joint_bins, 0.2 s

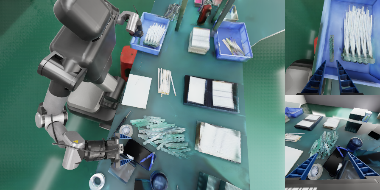R joints 19 -37 -44 -118 96 -70 49, 335 -415 254, 75 30 -59, 39 -92 2, 101. L joints 38 35 16 -139 15 98 -9, 78 490 111, -6 47 -88, 99 13 1, 32. Camera 404 -400 1038, -11 36 -93, 95 30 0

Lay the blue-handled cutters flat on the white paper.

128 128 128 128 128 128 128 255 129 130 134 122 134 134 129 84
